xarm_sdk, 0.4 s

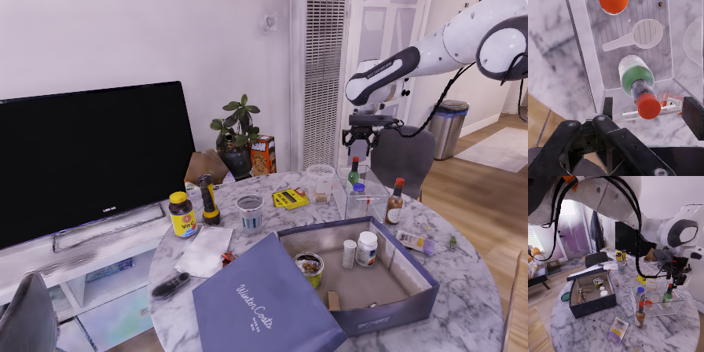R 676 -343 199, 1 -1 -100, 84 54 1, 66. Camera 249 586 600, 65 -61 -45, -70 -71 -5
arm.set_servo_cartesian([676.2, -342.6, 198.5, 179.5, 0.7, 122.6])
arm.set_gripper_position(642)

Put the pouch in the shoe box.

arm.set_servo_cartesian([605.2, -306.2, 211.8, 180.2, -0.1, 136.5])
arm.set_gripper_position(850)
